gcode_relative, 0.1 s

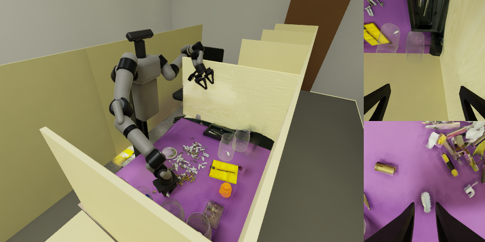R 452 -389 21, 1 0 -100, 35 94 0, 26. L 360 172 343, 57 3 -82, -2 100 3, 89. Camera 785 -761 769, -46 69 -56, 83 56 0

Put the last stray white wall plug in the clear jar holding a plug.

T1 G91 G1 X0.7 Y0.0 Z-1.9 A0.0 B0.0 C0.0 S23.9
